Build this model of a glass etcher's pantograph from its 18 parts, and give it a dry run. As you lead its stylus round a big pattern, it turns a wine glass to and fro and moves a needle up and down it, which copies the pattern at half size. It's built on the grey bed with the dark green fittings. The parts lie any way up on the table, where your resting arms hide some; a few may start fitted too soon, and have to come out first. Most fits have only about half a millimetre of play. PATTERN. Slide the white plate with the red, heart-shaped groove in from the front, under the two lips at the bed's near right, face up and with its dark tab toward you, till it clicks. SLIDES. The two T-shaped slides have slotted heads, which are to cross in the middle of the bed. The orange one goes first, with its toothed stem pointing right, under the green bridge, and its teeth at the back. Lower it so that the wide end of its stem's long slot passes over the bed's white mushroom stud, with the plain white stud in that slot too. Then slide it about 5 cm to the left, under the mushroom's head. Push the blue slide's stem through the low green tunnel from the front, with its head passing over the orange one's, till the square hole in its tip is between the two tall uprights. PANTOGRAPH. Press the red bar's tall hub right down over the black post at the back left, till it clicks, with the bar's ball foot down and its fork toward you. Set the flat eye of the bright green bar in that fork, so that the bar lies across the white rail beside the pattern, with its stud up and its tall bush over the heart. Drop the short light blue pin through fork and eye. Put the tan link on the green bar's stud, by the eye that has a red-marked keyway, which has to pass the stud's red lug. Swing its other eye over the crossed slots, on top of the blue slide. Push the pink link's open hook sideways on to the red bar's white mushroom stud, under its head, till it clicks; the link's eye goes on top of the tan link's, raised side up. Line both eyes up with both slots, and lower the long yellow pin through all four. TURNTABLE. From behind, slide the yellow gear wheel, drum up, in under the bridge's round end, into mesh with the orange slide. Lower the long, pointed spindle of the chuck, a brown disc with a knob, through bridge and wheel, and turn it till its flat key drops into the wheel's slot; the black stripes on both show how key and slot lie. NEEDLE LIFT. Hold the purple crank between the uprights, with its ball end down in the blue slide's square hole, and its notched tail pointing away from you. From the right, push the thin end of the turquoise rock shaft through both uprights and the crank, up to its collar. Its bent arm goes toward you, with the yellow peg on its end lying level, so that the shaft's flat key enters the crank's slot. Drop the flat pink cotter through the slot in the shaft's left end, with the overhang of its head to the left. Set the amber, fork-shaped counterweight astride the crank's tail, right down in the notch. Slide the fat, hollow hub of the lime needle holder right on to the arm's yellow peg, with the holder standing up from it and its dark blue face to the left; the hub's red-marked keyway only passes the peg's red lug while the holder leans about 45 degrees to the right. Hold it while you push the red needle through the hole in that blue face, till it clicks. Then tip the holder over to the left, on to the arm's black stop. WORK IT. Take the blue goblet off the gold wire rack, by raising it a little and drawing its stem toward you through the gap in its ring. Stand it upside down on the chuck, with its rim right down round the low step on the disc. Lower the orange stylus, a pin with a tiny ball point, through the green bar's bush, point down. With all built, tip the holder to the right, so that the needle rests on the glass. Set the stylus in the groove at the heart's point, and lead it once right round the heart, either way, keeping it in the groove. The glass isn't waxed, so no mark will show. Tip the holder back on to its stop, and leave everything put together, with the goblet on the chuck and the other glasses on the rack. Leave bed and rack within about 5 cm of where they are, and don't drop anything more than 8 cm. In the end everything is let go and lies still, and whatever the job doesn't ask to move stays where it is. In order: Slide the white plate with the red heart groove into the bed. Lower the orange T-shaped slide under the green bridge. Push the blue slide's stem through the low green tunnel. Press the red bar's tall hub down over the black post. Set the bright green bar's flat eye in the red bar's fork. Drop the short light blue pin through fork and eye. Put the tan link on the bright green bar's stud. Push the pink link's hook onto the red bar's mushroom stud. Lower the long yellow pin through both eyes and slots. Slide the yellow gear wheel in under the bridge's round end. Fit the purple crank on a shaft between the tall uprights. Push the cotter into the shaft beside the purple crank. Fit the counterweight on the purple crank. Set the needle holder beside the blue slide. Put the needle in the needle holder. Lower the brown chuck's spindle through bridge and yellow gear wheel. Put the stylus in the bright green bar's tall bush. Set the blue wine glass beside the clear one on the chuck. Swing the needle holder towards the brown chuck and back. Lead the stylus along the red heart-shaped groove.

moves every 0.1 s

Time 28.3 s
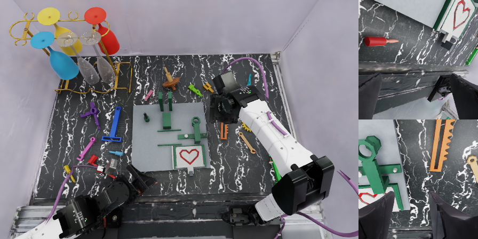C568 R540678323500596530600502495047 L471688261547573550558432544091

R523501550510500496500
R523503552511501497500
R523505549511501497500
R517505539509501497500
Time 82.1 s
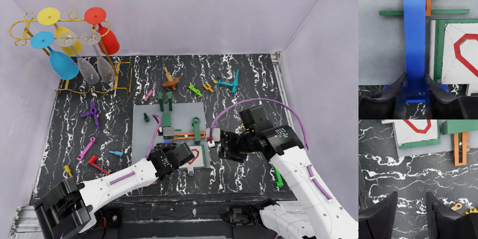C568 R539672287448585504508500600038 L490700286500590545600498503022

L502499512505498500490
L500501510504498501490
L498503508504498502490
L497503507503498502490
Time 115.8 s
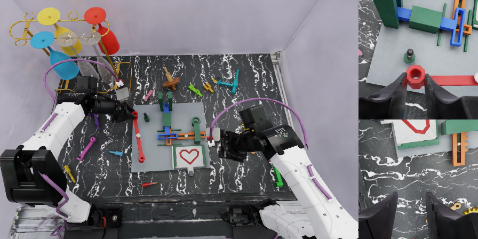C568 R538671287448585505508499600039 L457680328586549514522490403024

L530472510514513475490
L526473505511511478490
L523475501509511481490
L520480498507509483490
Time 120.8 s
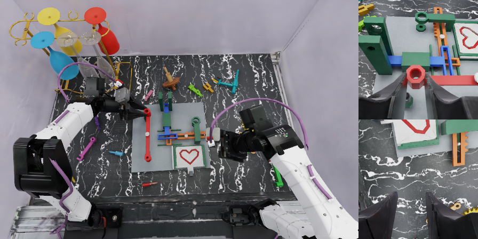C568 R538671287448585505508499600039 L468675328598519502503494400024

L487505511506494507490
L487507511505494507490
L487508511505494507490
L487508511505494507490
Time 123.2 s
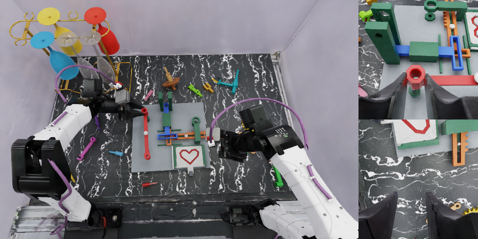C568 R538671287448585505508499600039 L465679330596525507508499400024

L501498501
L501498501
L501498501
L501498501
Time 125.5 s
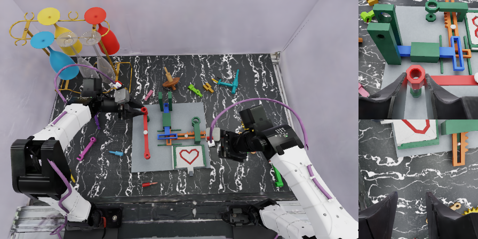C568 R538671287448585505508499600039 L465678331596525508508500400024

L498505501
L498505501
L499505500
L500505499
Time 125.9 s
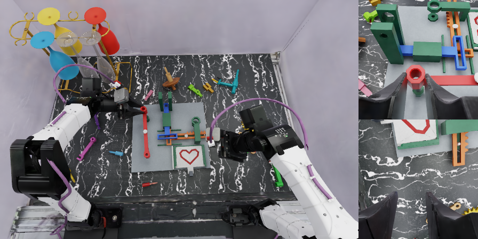C568 R538671287448585505508499600039 L464678332596525509509501400024

L500505498
L500505498
L500504498
L500504497
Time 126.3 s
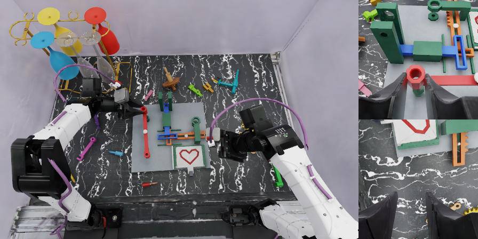C568 R538671287448585505508499600039 L464678332596525509509500400024

L500502498
L500502498
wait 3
L500502499
L500503499
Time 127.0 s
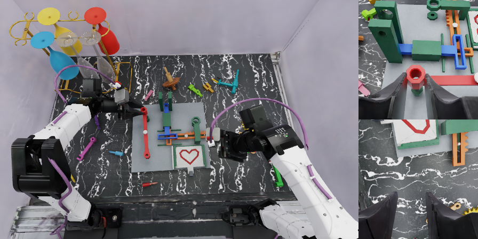C568 R538671287448585505508499600039 L464679331596525508509499400024

L500504499
L500504500
L500503501
L500503502
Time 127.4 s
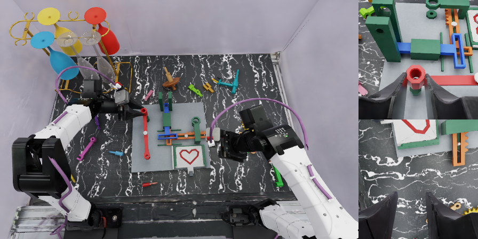C568 R538671287448585505508499600039 L464680331596526508509499400024

L500504501
L500504501
L500505501
L500505500500499500490
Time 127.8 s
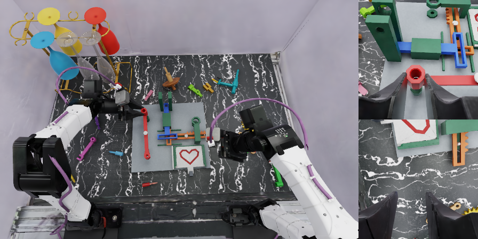C568 R538671287448585505508499600039 L464681331596525508509499400024

L500505500
L500503500
L500502501
L500502500
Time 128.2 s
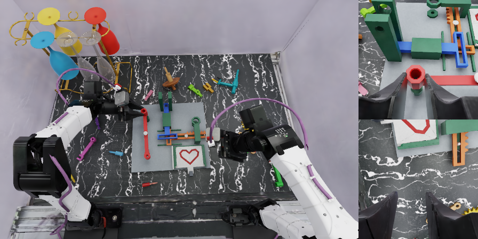C568 R538671287448585505508499600039 L464681331597524509509500400024

L500502500
L500502500
L500502500
L500502500
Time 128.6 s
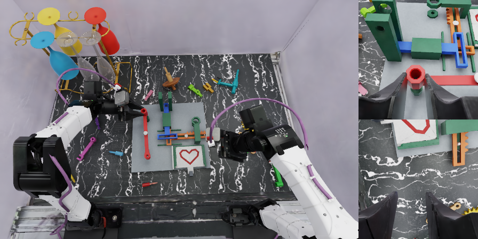C568 R538671287448585505508499600039 L464681331597524509509499400024

L500502501
L499502501
L499502501
L499502501
L499502500
L499502501
L499504500
L499506500499499502490
L499509500
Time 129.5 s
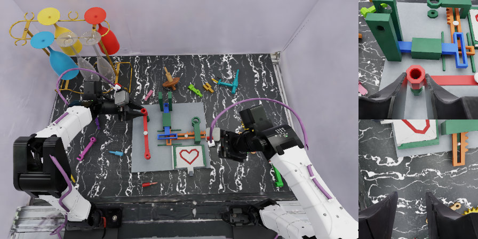C568 R538671287448585505508499600039 L464682331597524509509499400024

L498512500498499503490
L498515500498499503490
L498518500497499503490
L498521499497499504490
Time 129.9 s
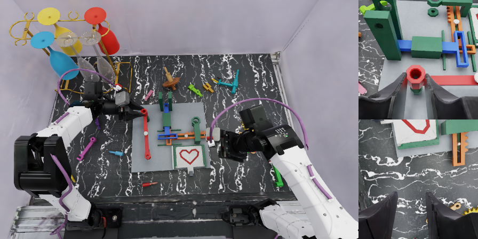C568 R538671287448585505508499600039 L464683331596525509510499400024

L498521499497499503490
L498520498498499503490
L498520498498499502490
L499521498
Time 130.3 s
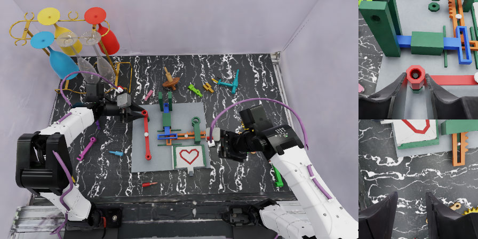C568 R538671287448585505508499600039 L464686331596526509510499400024

L499521498
L499521498497500501490
L499519498
L500517498
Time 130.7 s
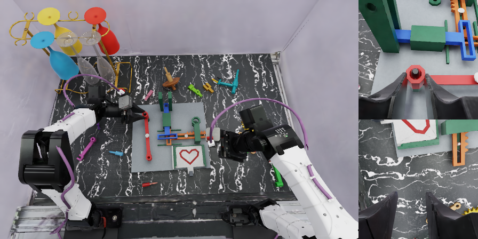C568 R538671287448585505508499600039 L464691331596527509510499401024

L500515497
L499513497498500501490
L498516496497499502490
L497519496496499503490
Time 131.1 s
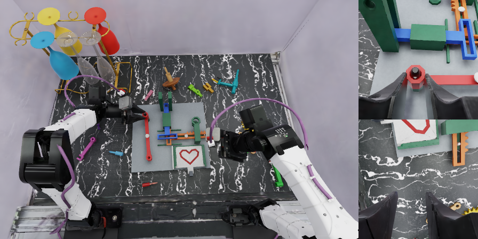C568 R538671287448585505508499600039 L464691331596526509510499401024

L497521495495498504490
L497521496495498504490
L497521495495499504490
L497516497496499503490
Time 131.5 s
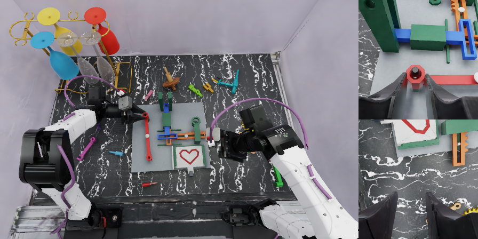C568 R538671287448585505508499600039 L464691331596526509510499401024

L499510498498500502490
L500504500500501500490
L501499500501501499490
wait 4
L501500500501501499530
L501500500501501499530
L500500500501501499528
hold
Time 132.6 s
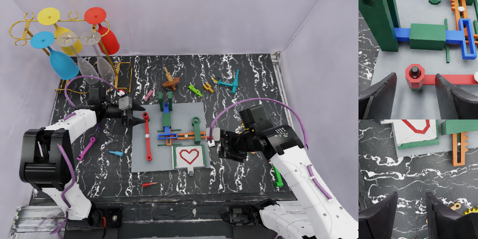C568 R538671287448585505508499600039 L464692331596526509510498401052

hold
L501497500
L501497501
L500493501
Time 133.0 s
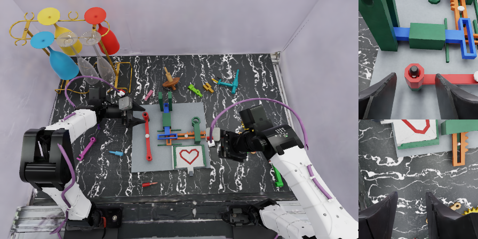C568 R538671287448585505508499600039 L464692331596526509510498400052

L499489500
L496482500
L495475501
L494471503
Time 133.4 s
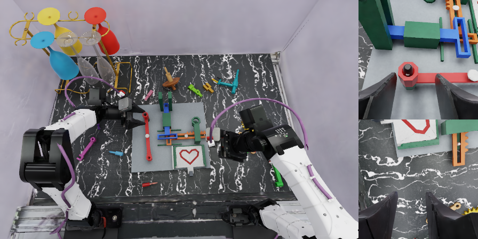C568 R538671287448585505508499600039 L464692329596526507509494401052

L493466506504500499500
L495468507506500499500
L497471507506500499500
L498475506506500499500
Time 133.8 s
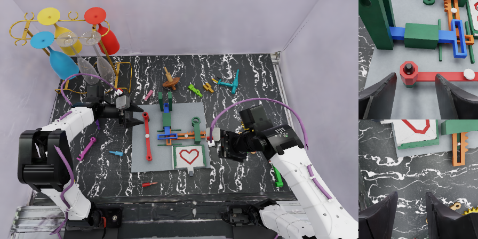C568 R538671287448585505508499600039 L463690329596526507509493401052

L499477507506500499500
L499477508507500499500
L499476508507500499500
L499478508507500499500
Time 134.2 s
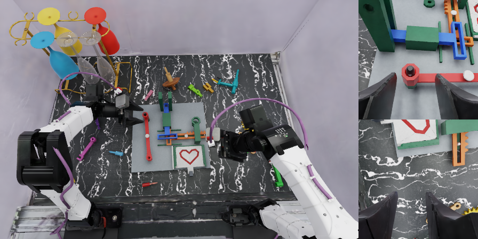C568 R538671287448585505508499600039 L463687330596526507509496400052

L499485505505500499500
L499494502
L500503500
L500505499
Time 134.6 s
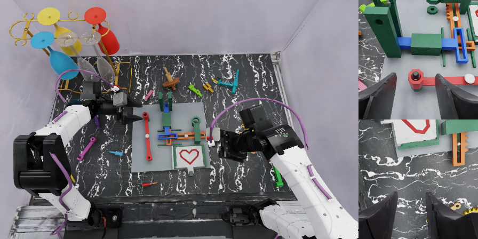C568 R538671287448585505508499600039 L462683331597524508509500400052

L500505499
L500505499
L500505499
L500504499
L500504499
L500504499
L500504499
L500504499
R505501498500503500500 L500504499
R509501497500506500500 L500504499
R519502495501512501500 L500504499
R526503492501517501500 L500504499
R535504491502523501500 L500503499
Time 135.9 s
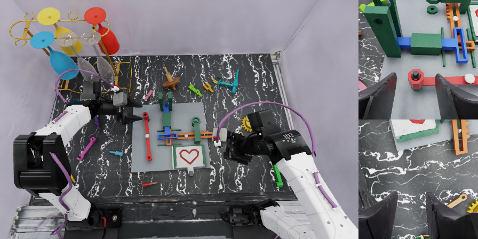C568 R544672286448585511519499598039 L462683331597524508509500400052

R538504491502526501500 L500503500
R541505491501527501500 L500502500
R542506491501528501500
R542507490500528501500
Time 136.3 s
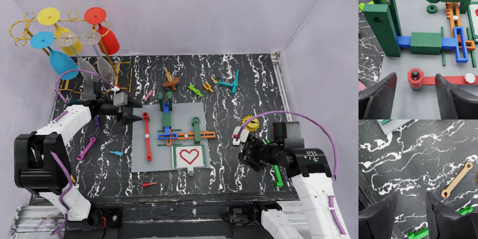C568 R557673284452583528546497589039 L462684331597524508509499400052

R542508488499527502500
R541508487499527502500
R540508485499526502500
R537509484499524503500
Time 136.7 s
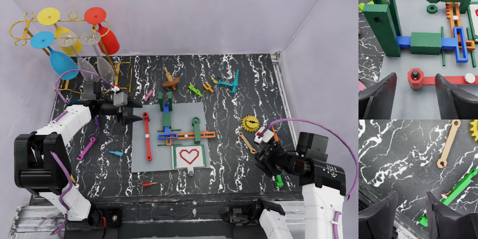C568 R572675281464583542572496569039 L462684331597524508509499400052

R536507485500523503500
R535507486501522504500
R535508486501522504500
R534507487502521503500
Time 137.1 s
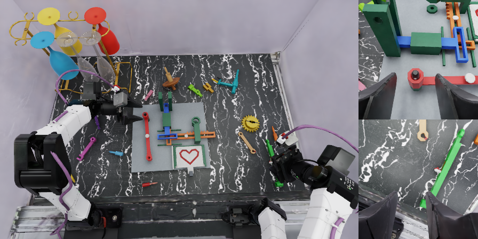C568 R586676277477583552590498544039 L462684331597524508509499400052

R530507489502518503500
R519505494502511502500
R516505497502509502500
R515505499502508502500
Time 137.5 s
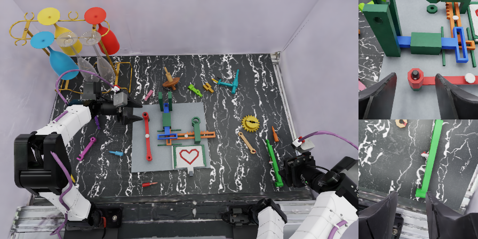C568 R594677274486582555596498528039 L462684331597524508509499400052

R516505499503509502500
R512504500503506501500
R510503501503504501500
R508502502503503501500
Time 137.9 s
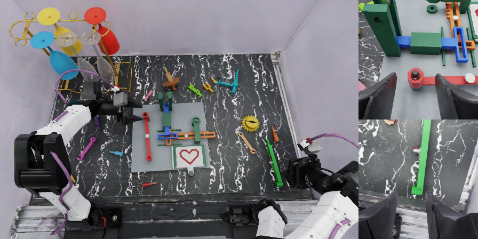C568 R598678273490582557598499520039 L462684331597524508509499400052

R509502501502504501500
R509502501502505500500
R506502502502503500500
R507502502502503500500
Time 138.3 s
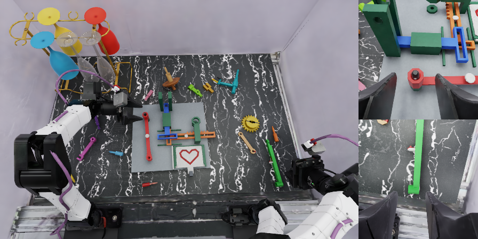C568 R601678273492582557599499516039 L462684331597524508509499400052

R508503501502505501500
R507503500502504502500
R504502501502503502500
R501502502
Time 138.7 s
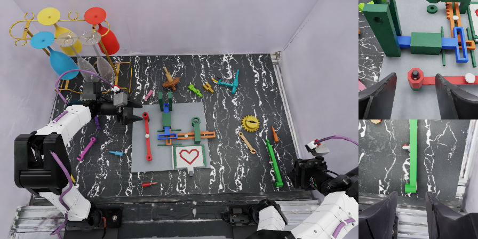C568 R603679272494582557599499512039 L462684331597524508509499400052

R499501503
R499501504
R499501504
R499501503
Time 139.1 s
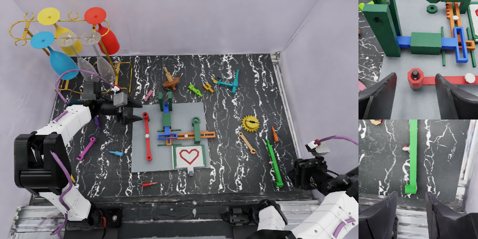C568 R603679272493581558599499512039 L462684331597524508509499400052

R499501502
hold
hold
hold
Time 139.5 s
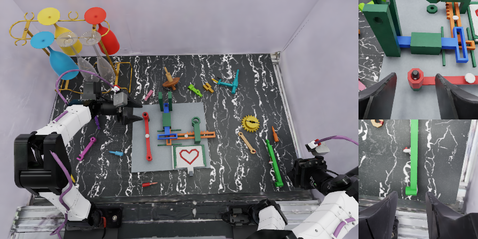C568 R603679273493580559599500512039 L462684331597524508509499400052

hold
R500507501
R500513503
R499525508
